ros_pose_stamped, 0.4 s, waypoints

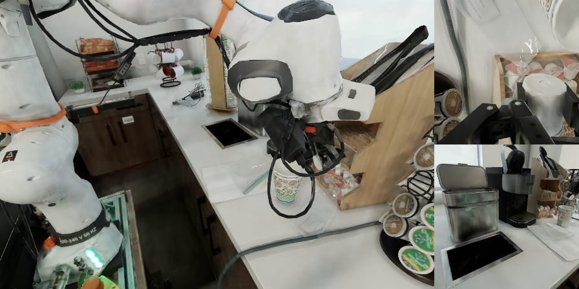R 579 -227 178, 40 9 -91, 23 95 20, 34. Camera 199 -516 487, 32 80 -50, 91 -41 -9
pose: {position: {x: 0.5793, y: -0.2274, z: 0.1783}, orientation: {x: 0.134, y: 0.969, z: 0.074, w: 0.196}}
gripper: {position: 0.0340}

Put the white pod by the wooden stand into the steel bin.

pose: {position: {x: 0.5719, y: -0.0581, z: 0.2173}, orientation: {x: 0.067, y: 0.982, z: 0.061, w: 0.168}}
gripper: {position: 0.0000}
